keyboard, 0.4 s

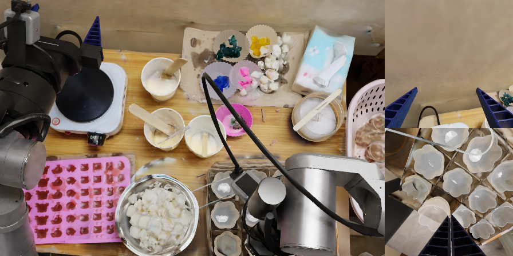R 146 852 17, -6 100 -8, 77 9 63, 4. L -210 679 371, 21 28 94, 98 1 -22, 103. Camera 946, 0 97 25, 100 0 0

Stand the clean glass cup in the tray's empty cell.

R> f10 s1 x4
